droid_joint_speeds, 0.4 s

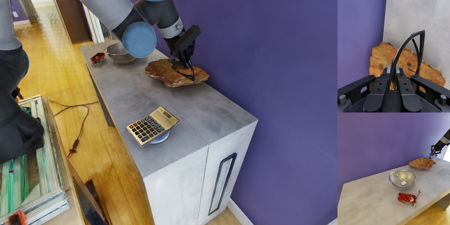R joints -198 -67 122 -170 -80 70, 610 -5 129, 45 5 -89, -89 -8 -46, 6. Camera 197 -531 436, 39 66 -64, 84 -54 -4

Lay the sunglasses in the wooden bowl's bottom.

[0.35, 0.29, -0.20, -0.11, -0.18, 0.33, 1.00]
